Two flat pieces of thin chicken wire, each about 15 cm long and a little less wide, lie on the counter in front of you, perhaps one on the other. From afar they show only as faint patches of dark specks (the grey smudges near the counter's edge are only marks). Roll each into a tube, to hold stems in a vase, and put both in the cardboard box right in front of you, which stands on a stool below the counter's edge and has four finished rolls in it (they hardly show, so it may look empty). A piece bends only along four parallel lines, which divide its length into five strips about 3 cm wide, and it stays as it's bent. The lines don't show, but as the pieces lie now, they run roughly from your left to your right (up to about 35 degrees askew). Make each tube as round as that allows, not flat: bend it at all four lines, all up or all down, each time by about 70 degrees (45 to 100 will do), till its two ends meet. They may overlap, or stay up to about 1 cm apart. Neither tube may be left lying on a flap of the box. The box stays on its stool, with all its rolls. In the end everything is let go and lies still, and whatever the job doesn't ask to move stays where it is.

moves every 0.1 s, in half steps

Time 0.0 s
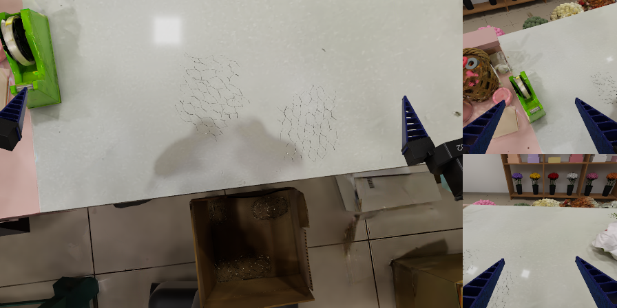C584 R578659289474529592596500527104e599668169 L421658290523557579596498473103e393660192

R487516489486500497500 L506498496495506488492
R472532478473500492495 L512498495490512473492
R460536471467498489490 L508496497490514469487
R456538471465498489492 L510496497491514467491
R458540471465498487491 L510496497489512467487
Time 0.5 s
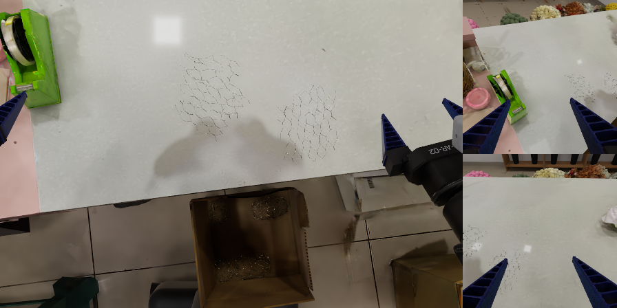C584 R571669283477554581597501526093e605662178 L425657288546555570589474462087e393660193

R456538471465498487494 L510496497488512469491
R456540471463498489491 L510496497488514469486
R456540475463498489494 L512496497489514467491
R458544475463498489491 L512496497489514467487e497492510
R458544475463498489494e505448585 L512496495489514467491e493490508
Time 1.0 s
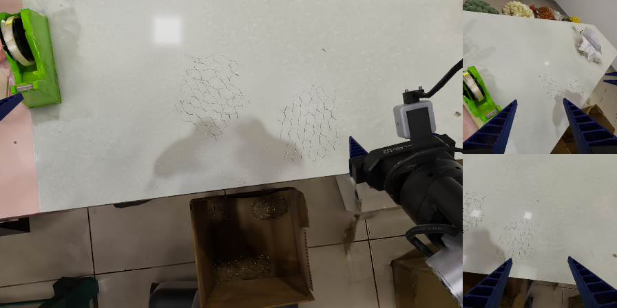C584 R562679276483578560596501526082e608655196 L429656287567546559574449456069e394659197

R460546477463498489491e500444584 L510498497488514469486
R464546479463500487494 L512498497488514469491
R459548481463500487491 L512498495488514469487
R457546483463498489493e458476579 L514498495489514467491e499490514
R459546487463500489491e460470571 L514498497488514469486e497488514
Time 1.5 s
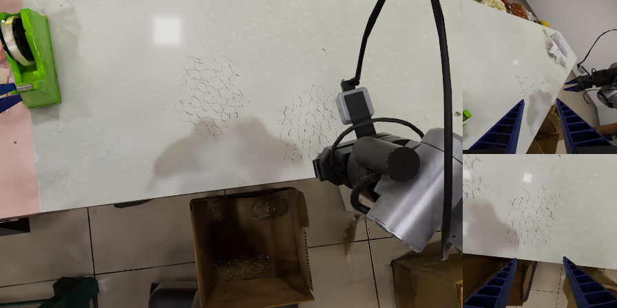C584 R550692270492596527596501527066e601646218 L433654285586527543547425453046e394658202

R470540494469500490494 L508502497488512475490
R474530494477500492500 L506500496491508481495
R482524497480500494494 L506498498495506484491
R482522499482500497494e482470531 L508498499495508486491e494488506
R486520499486500495500e488462529 L506500498495506488495e490484503
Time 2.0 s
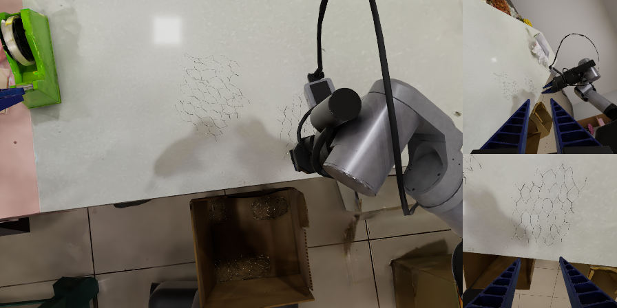C584 R544699269497600508596501527057e593643229 L435654284593514535530416455031e395656205

R494514504490502493500 L502504500495504492500
R490512501490500497500 L504502500497504492500
R492510499492500499500 L504498500498504494500
R494510500492500497500e495470516 L504500498498502494500e492490499
R496506500e503460514 L506498496495506486491e495490508
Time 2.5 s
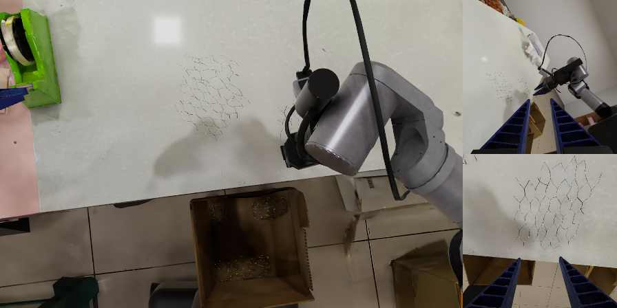C584 R542702268499600500596501527057e590639233 L436653284595508532522413456029e394655206

R504500504 L506504494490510479491
L508500499491510481495
L506500500497504492500
Re506482502
Re506482502
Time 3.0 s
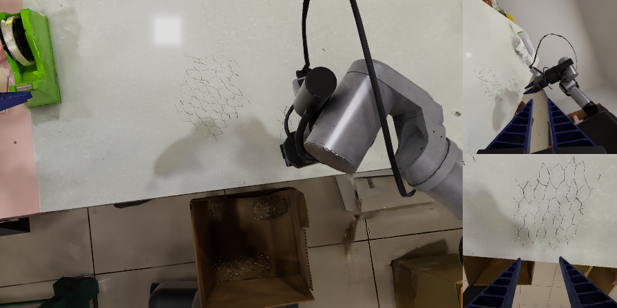C584 R542702269500600500596500527057e590635234 L437653283596501527512410459023e396654209

R504498502
hold
hold
hold
hold
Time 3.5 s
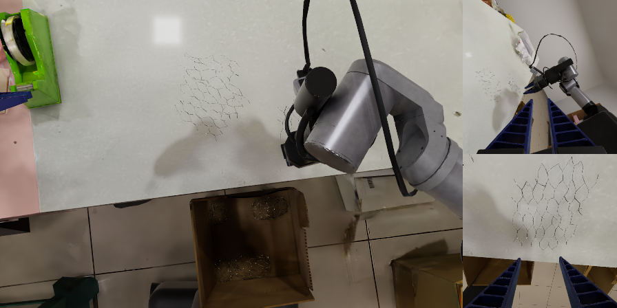C584 R542702269500600500596500527057e590634234 L437653283596500527512410459023e396654209

hold
hold
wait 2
R506516498
R510528499
R512532495
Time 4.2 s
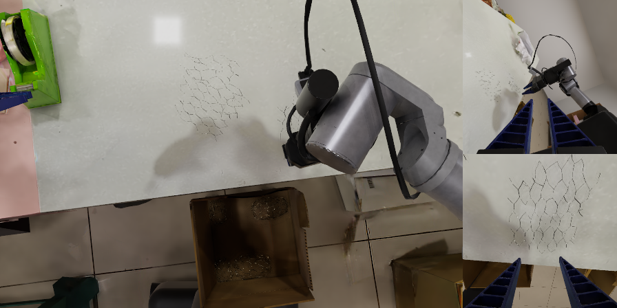C584 R543705269500600500596500527057e591634233 L437653283596500527512410459023e396654209

R510524497e512488497
R506516496e510480501
R506510500
R500512500
R500516500
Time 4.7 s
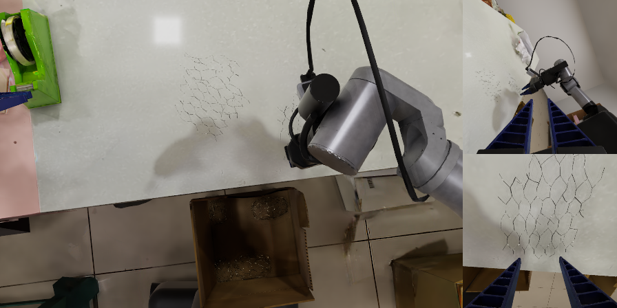C584 R544709269500600500596500526057e592633233 L437653283596500527512410459023e396654209

R500518498
R500516498
R500512498e502492502
R500508498e502490502
R500504498
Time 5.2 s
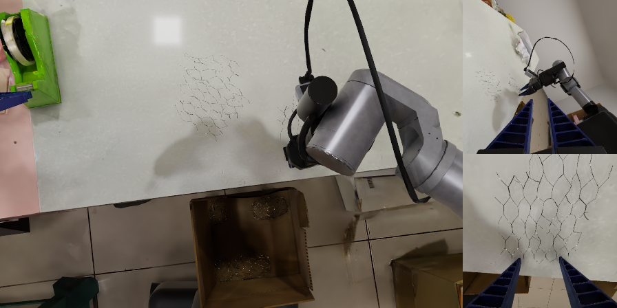C584 R544711269500600500596500527057e592632233 L437653283596500527512410459023e396654209

hold
R500504498
R500504498
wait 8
R500504498500502500460
R500504498500502500460
R502504498500500500460
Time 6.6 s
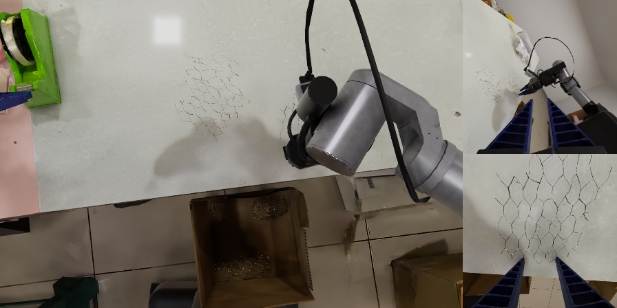C584 R544711269500600500597500526046e592632233 L437653283596500527512410459023e396654209

R502504498500500500460
R500504498500500500460
R500480498
R502458498
R490436505506496500490 L512504505
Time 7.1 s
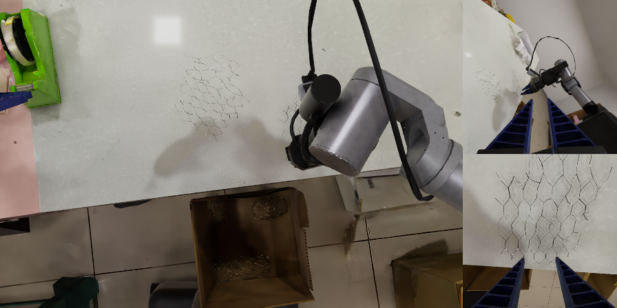C584 R544707268500600500597500526046e593630234 L437653283596500527512410459023e396654209

R479428512514492503490 L523510508
R475432512516490503490 L528512506e498502496
R464444519516490501490 L540518507e500506494
R448454526516488501490e476466520 L549526510
R444458528518488503490e474466520 L555526510
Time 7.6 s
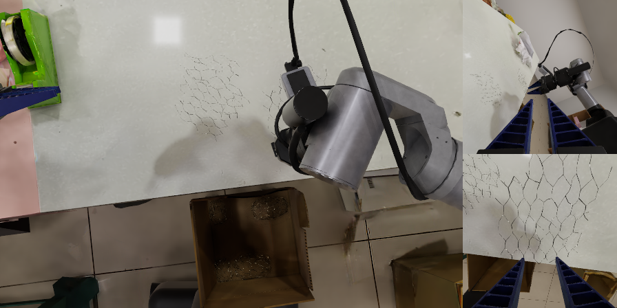C584 R535693273498599514594498534046e591623236 L447657286596500527511410459023e398657208

R446462528518490503490 L557526512
R442464528518488501490 L561526515
R440466527516488501490 L561526515
R442464528516490503490 L563524515
R444466530518490503490 L563524515
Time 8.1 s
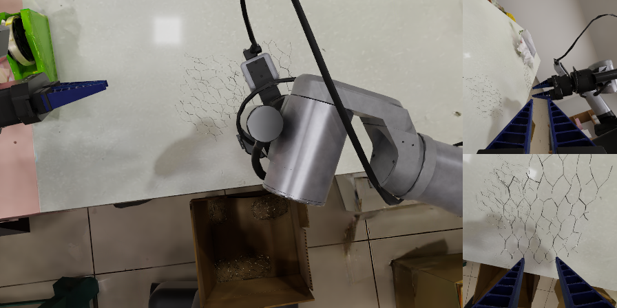C584 R521685280494596528591494542046e583619241 L462663290596500527512409459023e404662210

R448468528516490501490 L559522513
R465478517510494501490e477478510 L538514507
R473482516508496501490e483478507 L530512506
R475482516508496501490 L529512508
R471482514508496503490 L532512506
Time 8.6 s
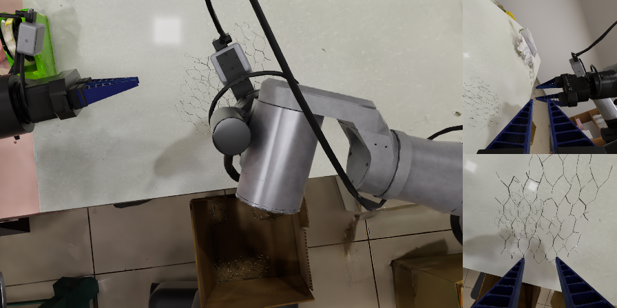C584 R513680285491593535588491546046e577616243 L471667292596500527511409459023e409665211

R477484510508496503490 L524510506
R481486509506496500490 L520508506
R483488507 L516508503
R487490507504498500490 L514508503
R491492507 L512508503
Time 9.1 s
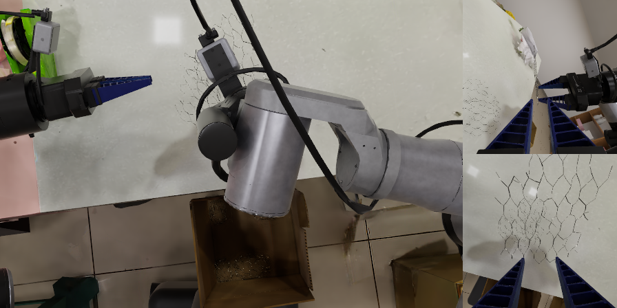C584 R509677287490592539587489547046e575615244 L475668293596500527511409459023e411666212

R490492505504498500490 L512506503
R488492505 L512506503
R490492505504498502490 L510506503
R494494504 L506504502
R496496500 L502504502
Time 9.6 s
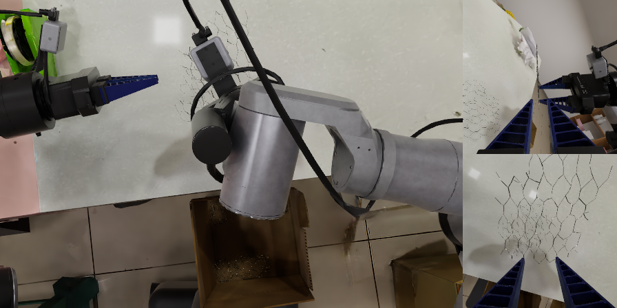C584 R507676288489591541587489548046e574615244 L477669294596500527511410459023e412666213

hold
hold
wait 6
L528500506
L557502514
L573498516498502500494
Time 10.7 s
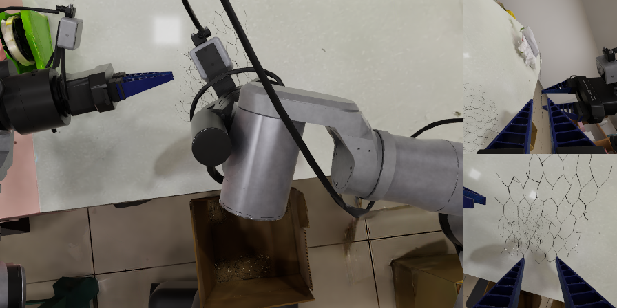C584 R507676287489591541587489548046e574615244 L485670296596501527512409460022e415667214

L565498517500500500494
L539496509
L526498504
L521498508
L518498503500502500483
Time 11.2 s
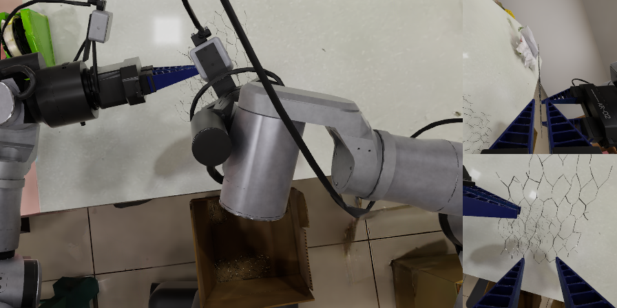C584 R507676287489591541587489548046e574615244 L494670298596500527512410459012e420667217

L504500502498500500483
L500500500498500500494
hold
hold
hold
L498500500494500500499
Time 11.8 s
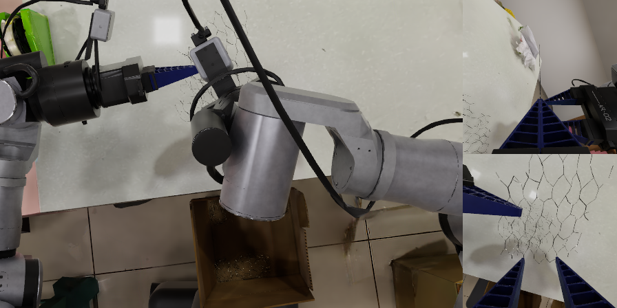C584 R507676287489591541587489548046e574615244 L494670298596501527512409460002e420667217

R502498500502500500490 L500500500488500497499
R502494498508500501490 L500500500473500492499
R502492498512500503490 L500500500457500489499
R500490498514500503490 L500502500447500486499
R500490500516500503490 L500502500441500483499
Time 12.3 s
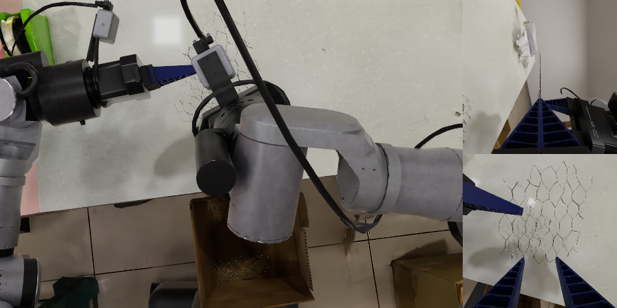C584 R507674287487587548587486547046e576614244 L494670299596500527502400494002e419667218

R500488500516500505490 L498502500439500483499
R500488500516498505490 L500502500439500485499
R500488504516500505490 L500502500441500483499
R500490504516500503490 L500502498441500483499
R500490504516500503490 L500502498439500483499
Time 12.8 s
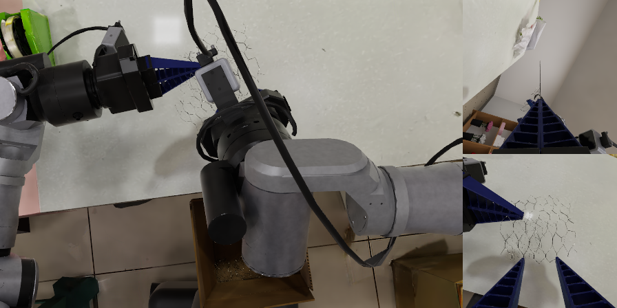C584 R506671288484578560588483545046e579615243 L494670299596500527487413548002e419666218

R500490506516500505490 L500502498439500485499
R500492506516500505490 L500502498439500483499e502506494
R499492508516500503490 L500502498441500483499e505508492
R499494508514500503490 L500500498441500483499
R499494508516500503490 L500498498439500483499
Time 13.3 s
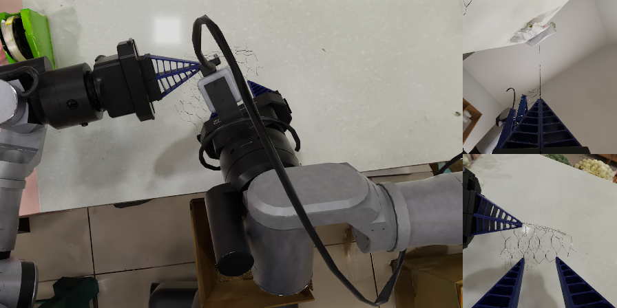C584 R506668290481568571589481542046e581616242 L494670299596501527476455586002e418667217

R499496508514500503490 L502498496445500484499
R502498506512500503490 L502500496453500486499
R502500504508500503490 L500500496469500492499
R502502502 L500498496482500495499
L500498498490500497514
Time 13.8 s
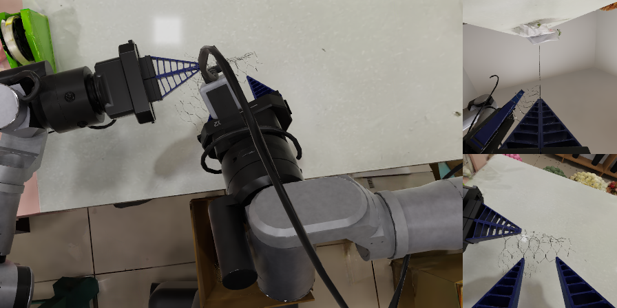C584 R505667291479562576589480541046e582618241 L494670299596501527473485595003e417667216

L500498498496502498513
L500498500500502498510
hold
hold
hold
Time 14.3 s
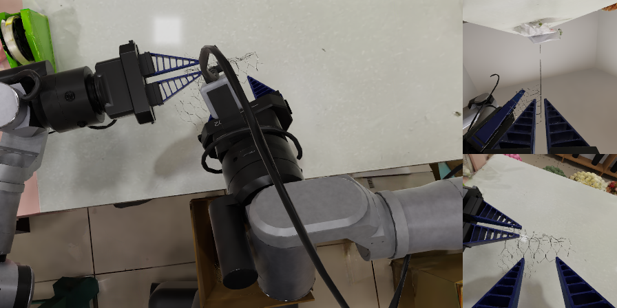C584 R506668291479562576589480541046e582617241 L494670299596501527474486595014e417666216

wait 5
R498484496
R498468494 L500500500504500500500
R496458494
R497464492 L500500500504500500500
R496478494
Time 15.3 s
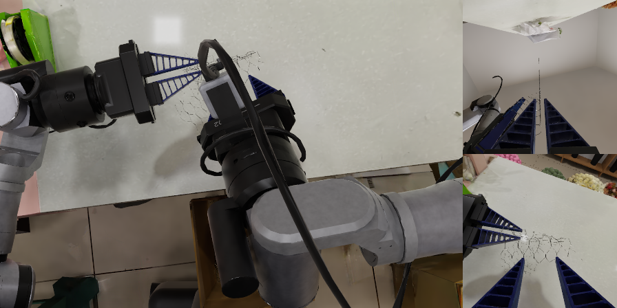C584 R506662290480562576589480541046e582614241 L494670299596500526474484595014e417667216

R498490498 L500500500502500500486
L500500500502500500486
hold
R498496498
hold
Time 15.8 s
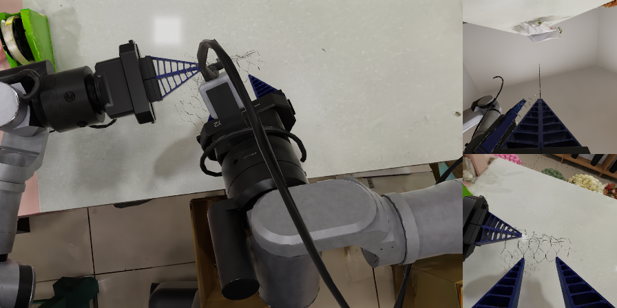C584 R506661290480562576589480541046e582614241 L494670299596500526474484595002e417667216

hold
R498498500 L500500500492500499499
L500500500484500497499
R498500504 L498502500469498492499
R498502506 L498502500455498488499
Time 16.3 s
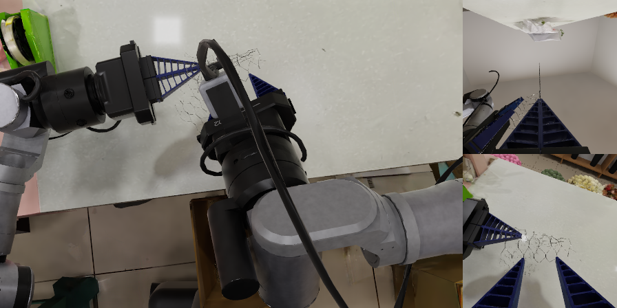C584 R506660290480562576589479541046e582614241 L494670298596500526474502596002e416667216

R495502508 L498502502447500486499
R497504508 L500504500443500486499
R497506508 L500504500443500486499
R497506508 L500502500445500486499
R495508508 L500504498443500486499
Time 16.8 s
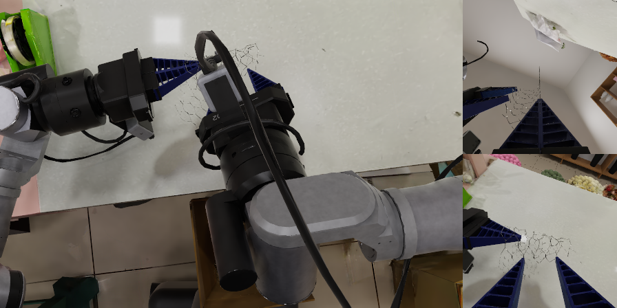C584 R505661292480562576589479541046e581614242 L494670299596500526478553582002e413665215

R495510508 L500504498443500486499
R498510506 L500504498443500486499
R498512504e500498500 L500502498443500486499
R498512504 L500502498447500486499
R500512502 L502500498449500486499
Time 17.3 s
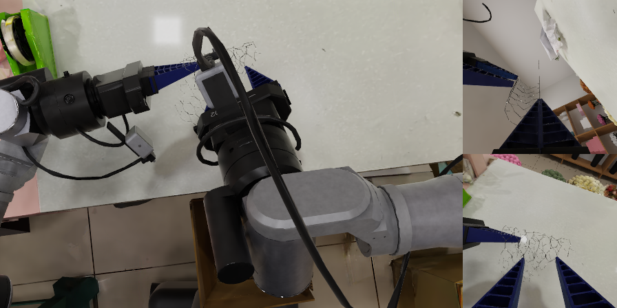C584 R504662294480562576589479541046e581614242 L494670299596500527487587548002e410664214

R500508502 L502500498465500491499
R500508502 L502500498480500494499
R500508500 L502500498490500497514e504504498
R500506500 L502500498496500500513
R500504500 L500498498500502500510
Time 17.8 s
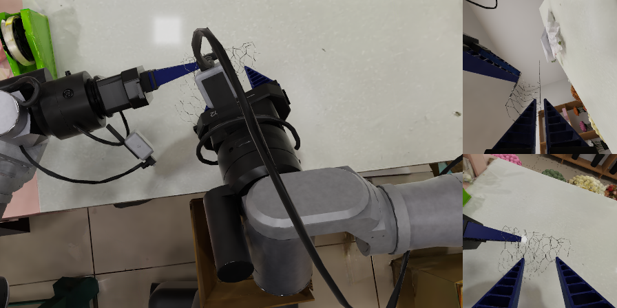C584 R504663294479562576589479541046e581614242 L494670299596500527491595530013e409663214

R502504500
hold
hold
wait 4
R479494510
R461488517
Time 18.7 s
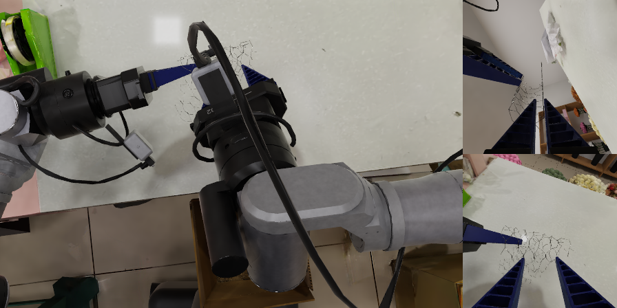C584 R502663295480562575589480541046e579615243 L494670299596500526491595530014e409663214

R467488513
R477488512 L500500500502500500500
R477490512
R473488510
R481492507
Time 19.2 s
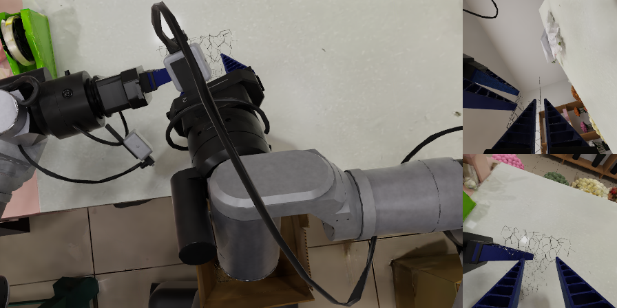C584 R495661298480562576589480541046e572614245 L494670299596500527491595531014e409663214

R492496503 L502500498502500500487
L502500498502500500487
hold
hold
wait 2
L500500500490500497499
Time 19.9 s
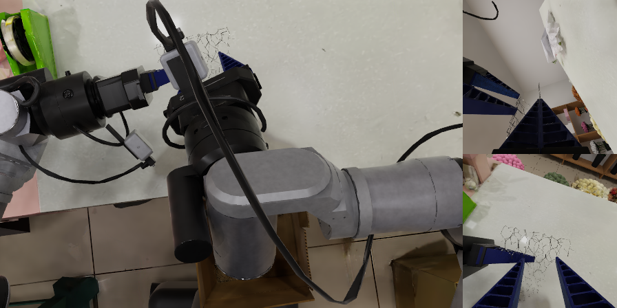C584 R495661298480562576589480541046e571614245 L494670299596500527491594532002e409663214

R498502500 L500500500480500494499
R498504500 L500500500463500489499
R498506500 L500500500447500486499
R498506498 L500502500441500485499
R500508498 L500502500441500485499
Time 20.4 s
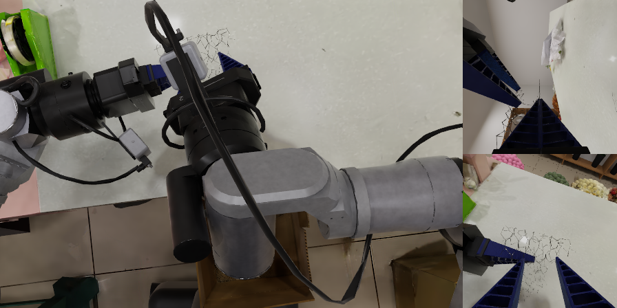C584 R495662298480562576589479541046e571614245 L494670298596499527504599489002e407661215

R500508496 L500502502441500485499
R500508496 L500502502441500485500
R500508494 L500502502439500485500
R499510490 L498502504439500485500
R499510490 L498502504441498485500
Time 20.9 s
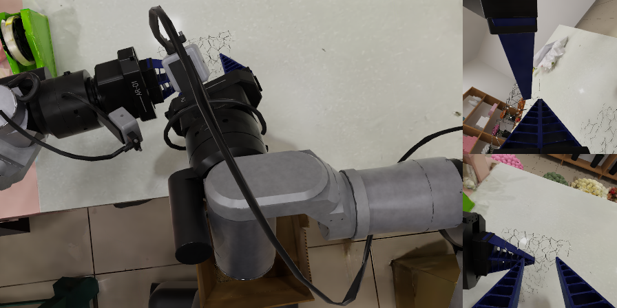C584 R495662298480561576589479540046e571615245 L495670298597500526516580442002e404656217

R499508488 L498502504443498486500
R499508490 L496502506459498489500
R499506492 L496502506474500494500
R497506492 L496502506486498497514
R496504494 L496500506496498500510
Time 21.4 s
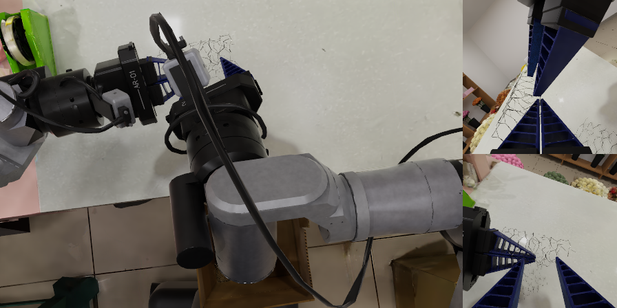C584 R496663297480562576589479540046e572615245 L495670298597499526522555419004e403654218

R498504496 L496500506500498502506
R500504496 L496502504
R500504498 L496500504
L498500506
L498500504
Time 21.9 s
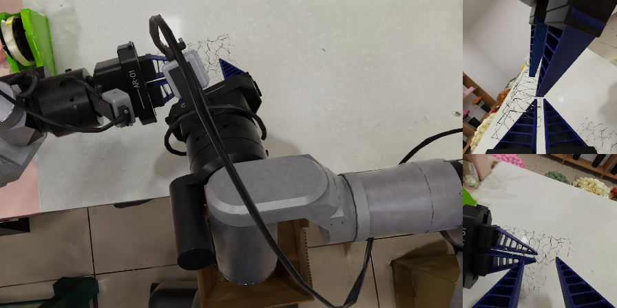C584 R495664296480562576589479541046e572615245 L495670298596500526522555419011e403653218

hold
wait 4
L478500494
L457500489
L439500483
L433500479
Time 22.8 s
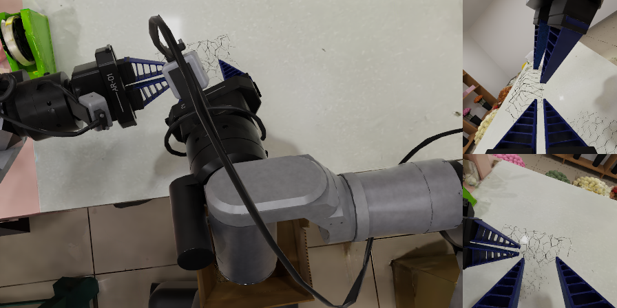C584 R495664296480562576589479541046e572615245 L487670297596501527522555420011e399652215

L429502478
L453502484
R507502488 L453500486
R512508477498498500490 L441494479502502498500
R516514471 L427494480504500500500
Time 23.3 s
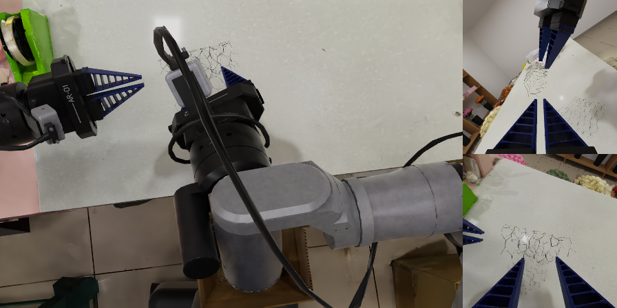C584 R496665293479563575589480542046e573616245 L470669292596500526522556420011e393649209

R512508481 L455498488
R516514469492496495490 L457488489510500503500
R524522454487492491490 L447476482518502503500
R528524444485492491490 L433470483520500506500e482494471
R517514465490494495490 L459482487512500503500e492504479
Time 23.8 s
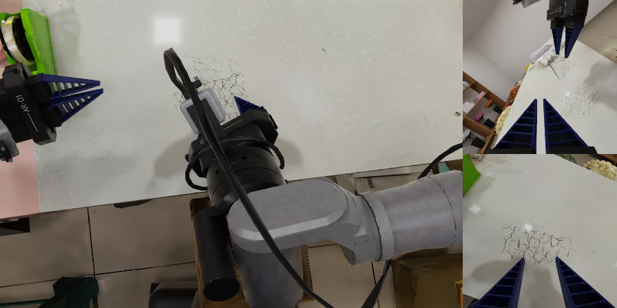C584 R501670284479570568586479547046e577615243 L458665289597501526519565427011e389647205

R519514465490494495490 L459478489512498501507
R526522450487492493490 L451470482518500503507
R531528438483490491490 L439462483520500506505
R519516463488494495490 L461476489512500503500
R519516463490494495490 L461478489512500503505
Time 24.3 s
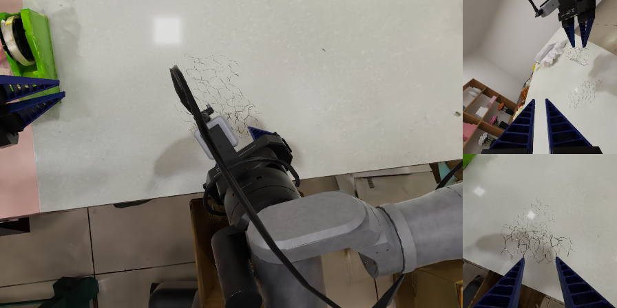C584 R507676272480579558581481555046e582615241 L446657286596500527517575437018e385643201

R524524450487492493490 L451470482518500505505
R529530438483490491490 L437462483520500506500
R517518463490494495490 L461478489512500503500e498502494
R515518463490494495490 L484492497530500506500e506520496
R522528450485492493490 L500498496551502512500
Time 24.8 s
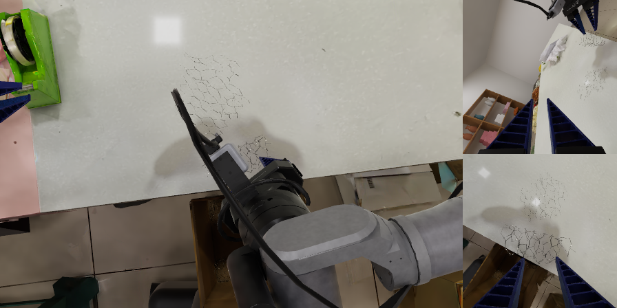C584 R512681261481586548577483561046e586616240 L437652283596500527513586452022e384642199

R527534440483492491490 L500500498557500514500
R515522461490494493490 L500500498535500509500
R513524461488494493490 L502502496535502509500
R516532449485492493490 L502502494551502514500
R521540439483490493490 L502500496557500514500
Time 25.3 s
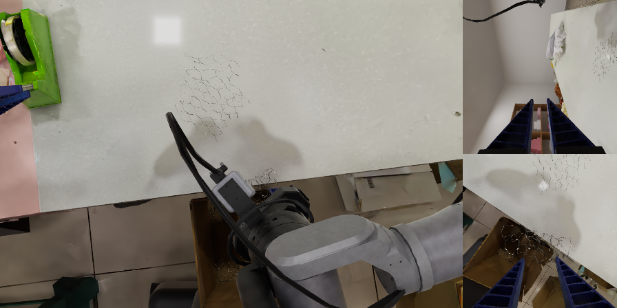C584 R517690247485593534571487569046e587618239 L437652283596501527500600499022e386646199

R513524461488494495490 L500500498533500509500
R511528461488494493490 L502500496533502509500
R510536453487492493490 L502500496551502514500
R513546441483490491490 L500500498557500514500
R507528462488494493490 L500500498536500507500
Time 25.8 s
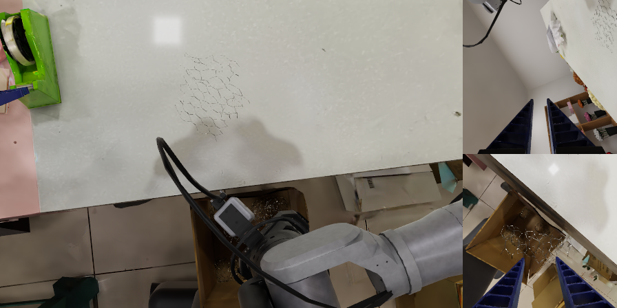C584 R520698235489597521566491575046e586623239 L437652283596500527489592539022e388650200

R505534466488494493490 L500500498535502509500
R507548460485492493490 L500500498551502514500
R510558451481492490490 L500498498557500514500
R506536472488496495490 L502500498535500509500
R501540482494498498490 L502500498535502509500
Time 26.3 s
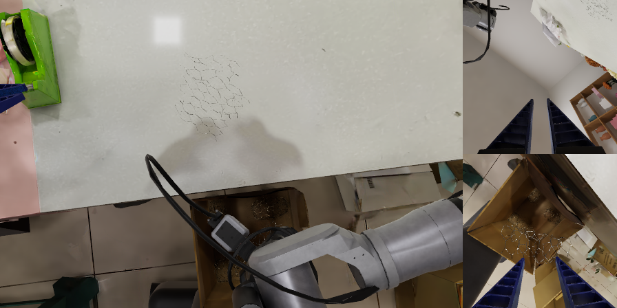C584 R522709226494599509561496579046e584630239 L437652283596501527480568571022e390652201

R503556482498498498490 L502502498551502512500
R506570470494498498490 L500500498557500514500
R506544480 L500500498533500509500
R503546490 L500498498535502509500
R498562498 L502502498551502514500
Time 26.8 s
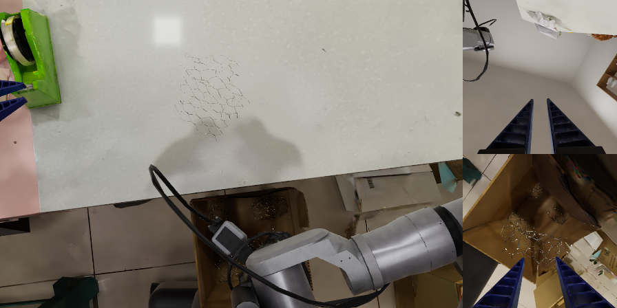C584 R522723223494600507560498580046e583638237 L437652283596501527474529592022e392654204

R505576490 L500500498557500514500
R504548494 L500500498535500509500
R502546496 L500500498535502509500
R498560502 L502500496551502514500
R504574498e498548474 L502500498557502514500
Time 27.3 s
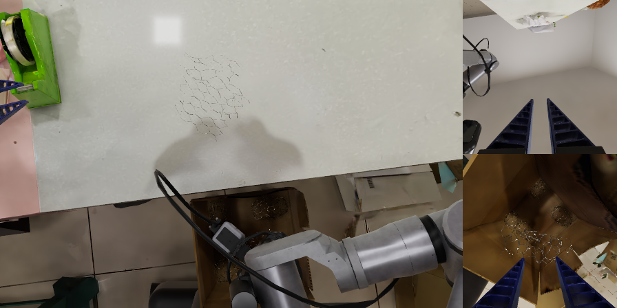C584 R522738222494600507560498580046e582646233 L437652283596501527474483595022e394654206

R504548500e500534480 L502500498535502509500e496492502
R502548498 L502500498534500507500e494492502
R498562502 L500506496549500514500
R504576498 L502506496557502516500
R504548500 L500500498535502509500
